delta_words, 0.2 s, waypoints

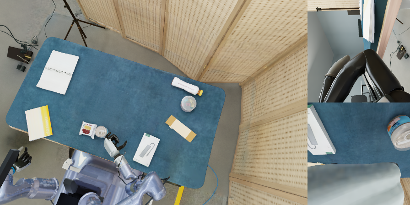R -208 1232 98, 26 84 48, -88 0 48, 98, tips -18 75 134, -25 157 139, -29 80 83, -46 75 78, -61 73 66. L -824 1346 43, -10 3 99, -4 100 -3, 32, tips 14 93 117, 34 119 142, 31 75 86, 43 76 68, 56 77 54. Camera 1385, 0 97 25, 100 0 0

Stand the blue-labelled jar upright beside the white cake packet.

R right 8 near 1 tipaway 0 open 7t500501500i500499500 L right 0 tipaway 0 open 6i500500500
